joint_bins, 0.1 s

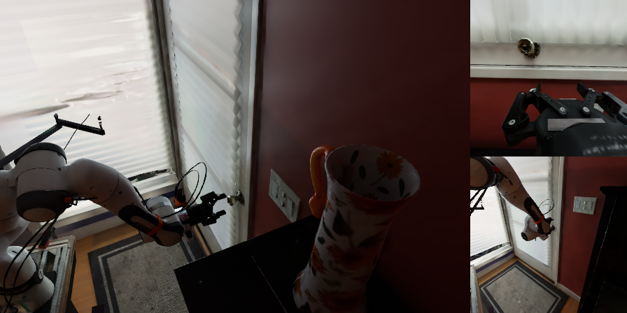R joints -27 31 33 -119 164 127 -97, 751 97 247, 97 24 -5, 4 2 100, 88. Camera 551 -798 1178, 20 77 -60, 97 -25 1

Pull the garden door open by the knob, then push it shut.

120 136 137 128 128 126 118 254
